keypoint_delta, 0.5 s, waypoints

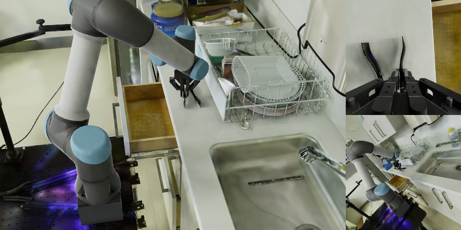R 48 1092 1422, 0 100 0, -100 0 -4, 7. Camera 1125, 0 65 76, 100 0 0

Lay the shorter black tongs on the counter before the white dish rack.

R500505499519499500478499498
